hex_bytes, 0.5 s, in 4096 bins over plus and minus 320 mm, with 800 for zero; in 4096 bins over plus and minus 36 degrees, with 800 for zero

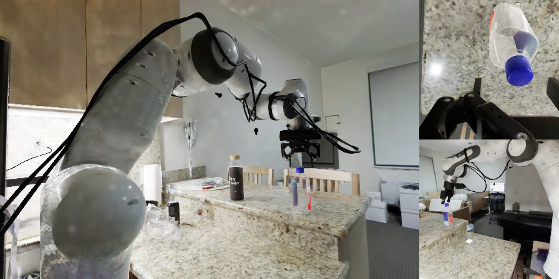R 373 97 836, 16 94 30, -89 0 46, 76. Camera 569, 0 -3 100, 100 4 0

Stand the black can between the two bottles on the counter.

7FA80777780080080022C
